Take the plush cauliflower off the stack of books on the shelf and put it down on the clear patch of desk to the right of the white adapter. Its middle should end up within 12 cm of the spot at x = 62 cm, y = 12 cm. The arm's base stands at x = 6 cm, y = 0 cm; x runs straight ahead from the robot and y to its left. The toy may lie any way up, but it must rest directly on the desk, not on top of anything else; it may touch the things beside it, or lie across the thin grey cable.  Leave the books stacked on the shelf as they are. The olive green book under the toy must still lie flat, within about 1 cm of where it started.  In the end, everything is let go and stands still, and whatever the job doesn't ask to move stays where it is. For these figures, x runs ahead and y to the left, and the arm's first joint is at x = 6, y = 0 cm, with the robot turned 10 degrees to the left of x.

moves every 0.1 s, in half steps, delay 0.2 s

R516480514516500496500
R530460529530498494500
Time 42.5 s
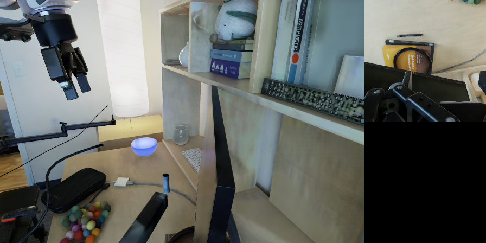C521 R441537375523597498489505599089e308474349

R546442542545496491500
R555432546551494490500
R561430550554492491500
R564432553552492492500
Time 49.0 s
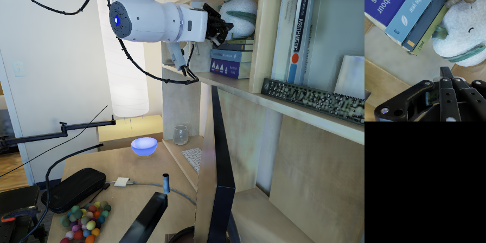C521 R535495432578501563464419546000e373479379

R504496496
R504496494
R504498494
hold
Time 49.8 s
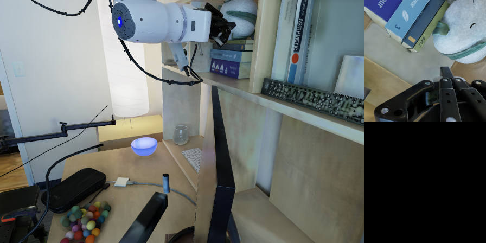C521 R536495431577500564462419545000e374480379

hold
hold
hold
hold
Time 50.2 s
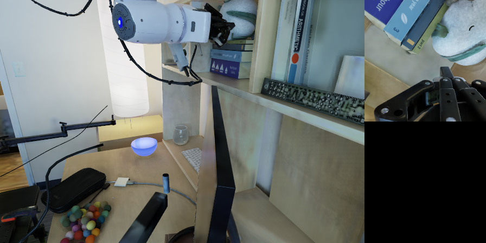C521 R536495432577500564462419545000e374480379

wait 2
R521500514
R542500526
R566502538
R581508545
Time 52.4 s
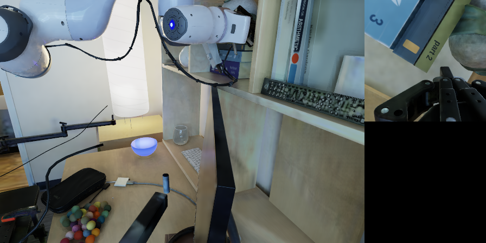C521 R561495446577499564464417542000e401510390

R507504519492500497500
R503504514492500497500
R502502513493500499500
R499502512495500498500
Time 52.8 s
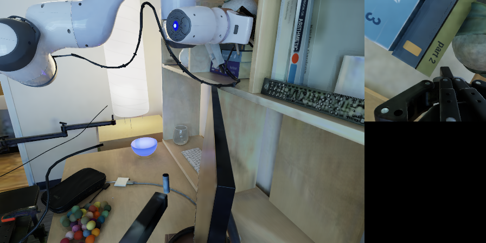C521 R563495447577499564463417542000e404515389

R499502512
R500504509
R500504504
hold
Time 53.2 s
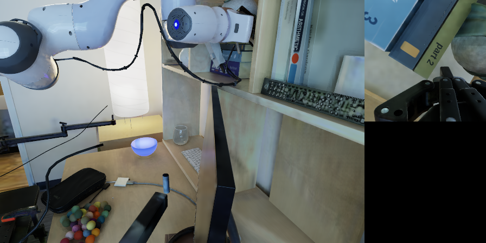C521 R563495448577499564463418544000e404516389

hold
hold
R494500501
R489500505
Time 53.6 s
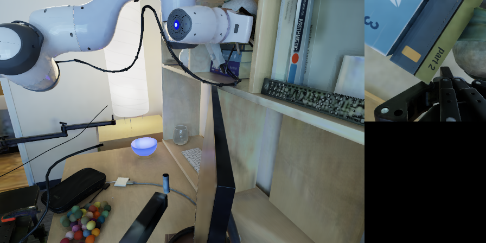C521 R564495449577500564463419545000e405517390

R487500504
R483500506
R480500505
R479498504
R477498507
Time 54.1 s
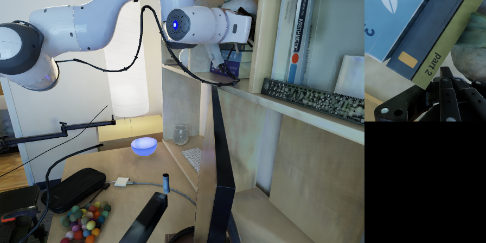C521 R563495450577500564463419545000e404517390

R473498509
R473500509
R472500512
R469500513
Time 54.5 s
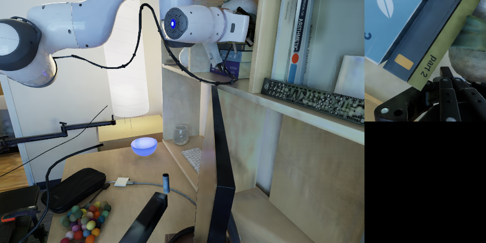C521 R562495450577500563463419545000e403515391

R471502514
R473502513
R478502513
R478502513
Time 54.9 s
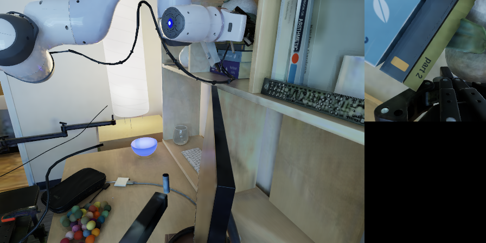C521 R561495450578501563464419546000e401512392

R479502513
R479502513
R481502512
R500500500500500500500
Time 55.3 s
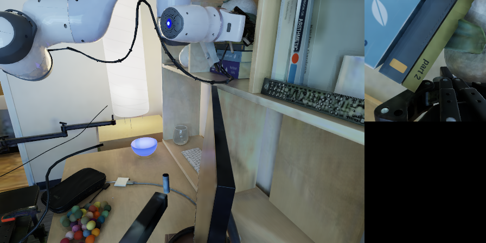C521 R560495450578500563464418545000e400511392

R500500500
hold
hold
R493508499
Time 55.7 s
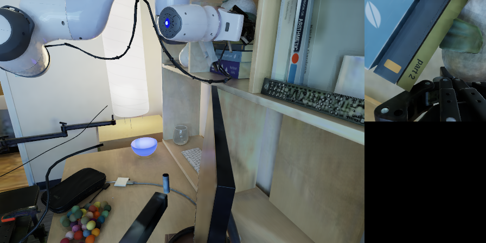C521 R559494450578499563464418544000e399509392

R484512499496498500500
R484512499
R479512497
R478510496
R475510495
R480510496
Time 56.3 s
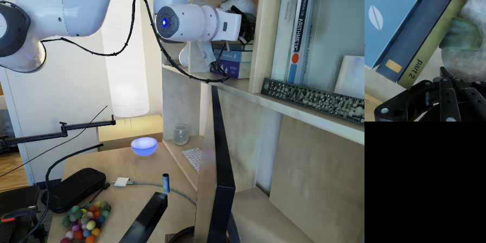C521 R557494450578500563464418545000e397506392

R480510496
R479510495
R479510495
R482510496
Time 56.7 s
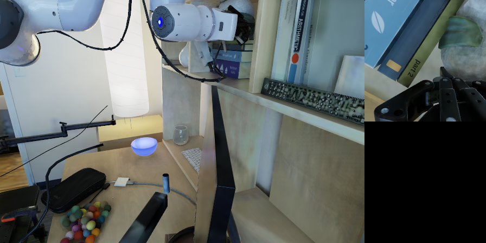C521 R555494449578500563464418545000e394502392

R487510497
R492508497
R496508500
R497508499
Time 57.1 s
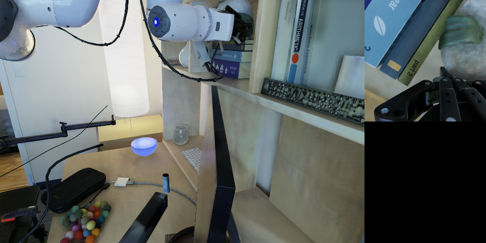C521 R553494449578501562464418545000e392499391

R497506499
R498506501
R500504500
hold
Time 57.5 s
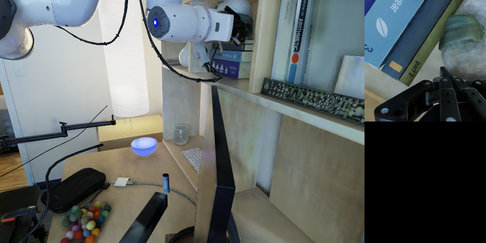C521 R552495449578501563464419545000e391499391

hold
hold
hold
hold
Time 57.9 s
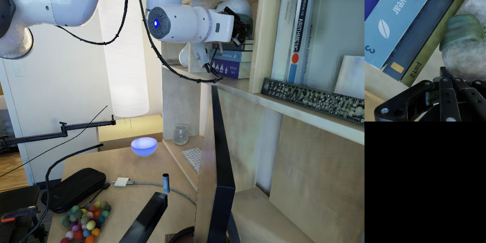C521 R552495449577501564463419545000e391498391

R494500496
R485500492
R477500489
R470500488
R466498486
R466498486
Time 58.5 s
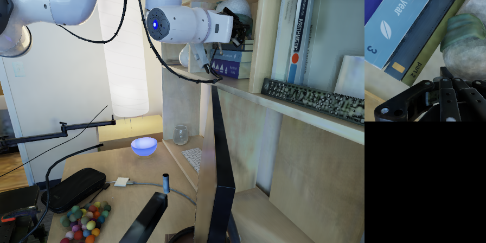C521 R551496448577500564462419545000e390497390

R473500487
R481500489
R493500486
R502500481
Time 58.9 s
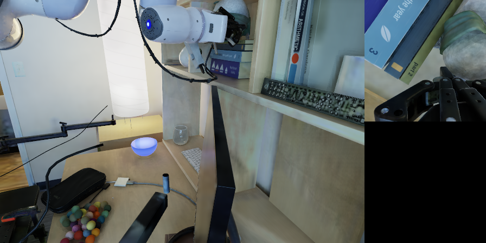C521 R547495448577500564462419545000e387493389

R507498479
R513498476
R514496470
R519496466
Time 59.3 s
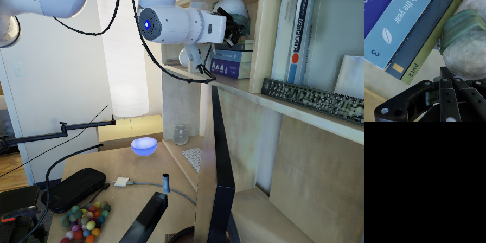C521 R547496447576500565462419545000e386492388

R518496469
R517498471
R517498471
R516498474
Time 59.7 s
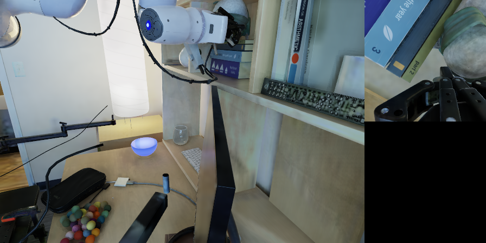C521 R547496447576500565462419544000e386492388

R516498474
R516498474
R515498477
R513498482
R509498491
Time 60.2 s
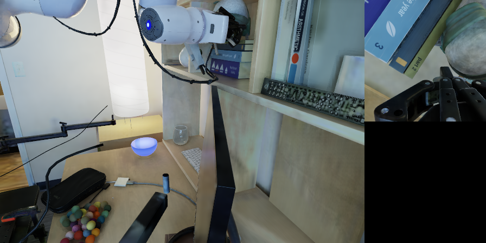C521 R548496445576500565462419545000e387492388

R506498499
R505498502
R505500502
R504502500
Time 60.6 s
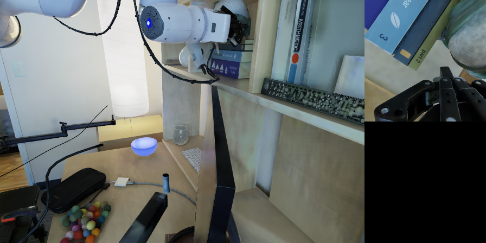C521 R548495443577500564463419545000e387492387

R504504500
R502504499
hold
hold
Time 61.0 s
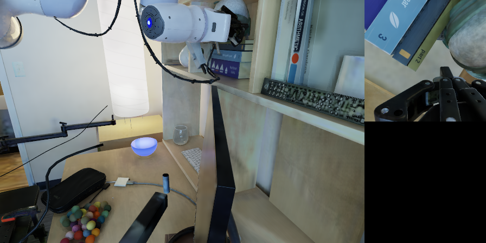C521 R549495443577501564463419545000e387493387

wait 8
R487500484
R476500470
R455500451
R436498438
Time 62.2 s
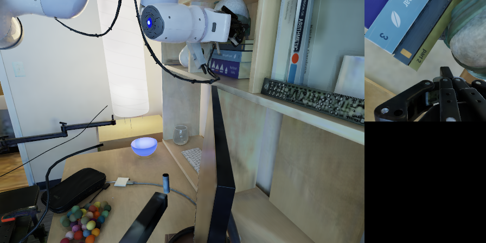C521 R549495443577501563463419546000e387492387

R419498454513498507540
R407498475526496516540
R400502496537496524536
R400506510541496529527
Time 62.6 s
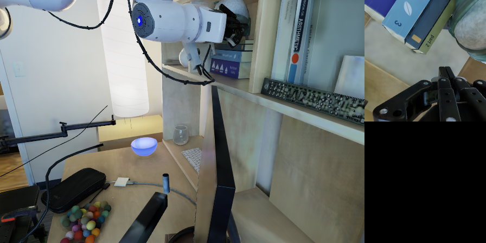C521 R545496435579502561467417544008e382487384

R403510513543496532518
R407510511544498534508
R412508508544498534500
R416506506544500534500
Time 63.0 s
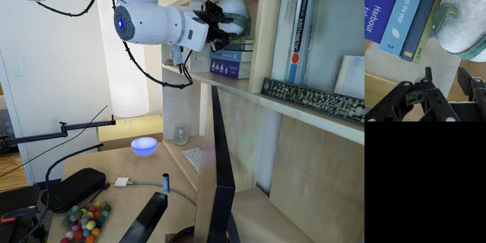C521 R535496435579501561479406527041e374480380

R421506508544500534500
R425506511546500533500
R428508513546498533500
R433508513546498533500
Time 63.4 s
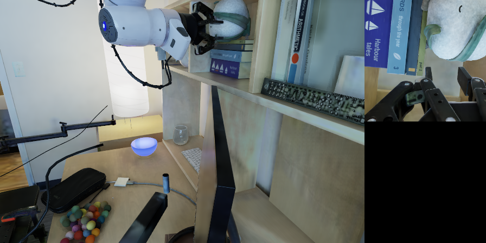C521 R527498436580501560496400506040e368476376

R440508514544500534500
R443508515544500534500
R448508517545500531500
R454508519545500531500
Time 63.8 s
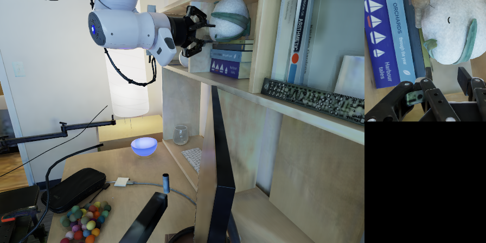C521 R521500438580501560513402485040e364474373

R458508519545502531500
R461508520545502531500
R465508520547502530500
R468508521547502530500
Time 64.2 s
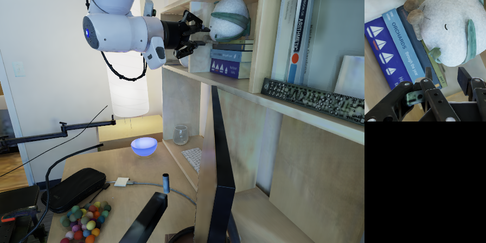C521 R517502441581502559528411464040e363473372

R474508520547504530500
R477508521547504530500
R482508522548506529500
R487510524547506528500
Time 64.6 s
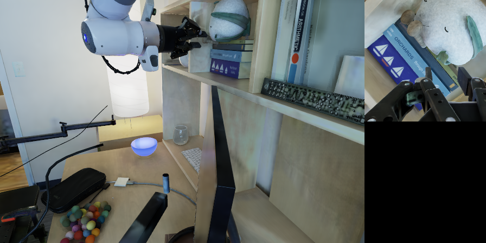C521 R514504444582501557540427444040e362473373

R493512526547508528500
R499514525547508528500
R504514527547510528500
R510512529547510526500
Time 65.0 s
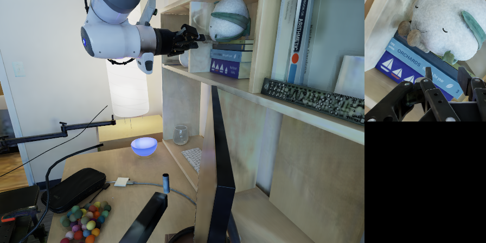C521 R513506447584500554546448428040e362474374

R514506529544510525500
R513502525532510515500e452538645
R513496530531510513500e449548657
R512488532530510512500e449556657
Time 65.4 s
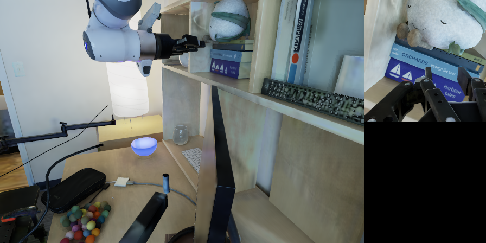C521 R514510449586501552550471418040e361475380

R513478538531510509500e454562649
R513480543528508506500
R518492536526506507500
R520502521521506507500
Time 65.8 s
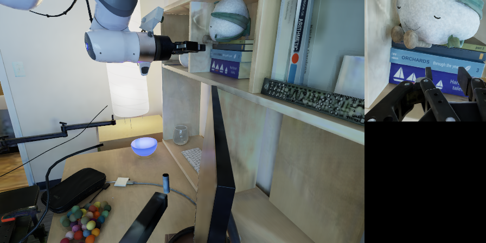C521 R514510451588502547547488412040e356480395

R518502509515504504500e496540555
R513498503509504500500e498526537
R510496502
R504496504
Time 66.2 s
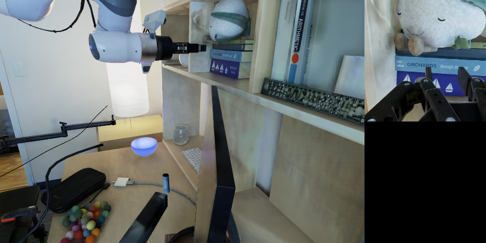C521 R516511454589501545545498411040e353486406

R504496504
R504496504
R502498504
hold
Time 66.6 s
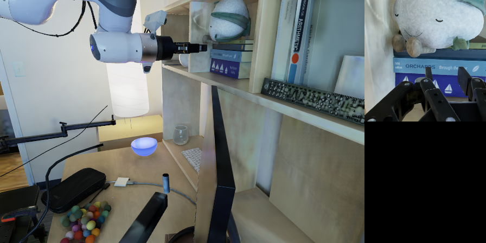C521 R516510454590500544544499410040e353488409

hold
hold
hold
R521504514
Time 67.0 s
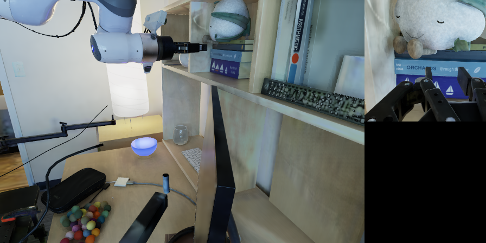C521 R517510455590500544544499410040e353488409

R540506531
R560510548501502502500
R570514555e567584558
R556516541497506504500e551580557
R548516534495506503500
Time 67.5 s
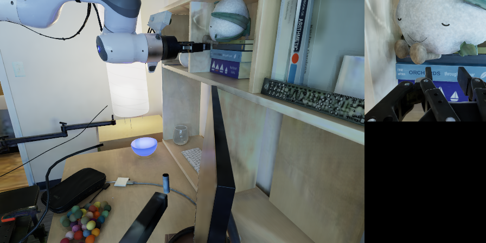C521 R521509459589498545545501411040e357491412

R542516530492506502500
R539506521494504501500
R538498514495504503500
R536494509e535538512
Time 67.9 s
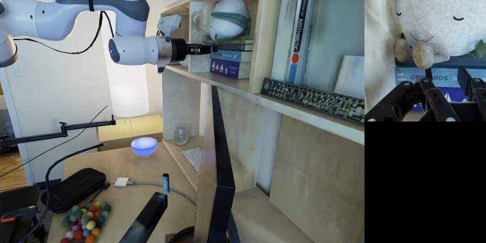C521 R527511464590498544544501410040e363501418

R530490507e532536511
R524492508
R522496509
R518496504
